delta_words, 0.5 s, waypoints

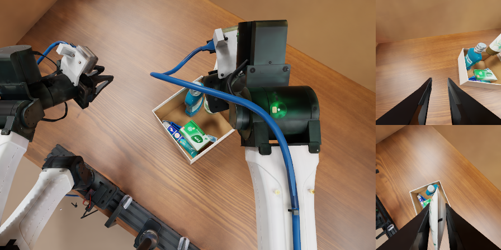R 65 452 215, -15 82 55, 96 0 28, 23. L -209 541 276, 60 54 59, 71 -1 -71, 32. Camera 758, 0 96 26, 100 0 0

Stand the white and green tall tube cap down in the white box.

R right 7 down 80 near 4 tipnear 1 close 23 L right 0 tipaway 0
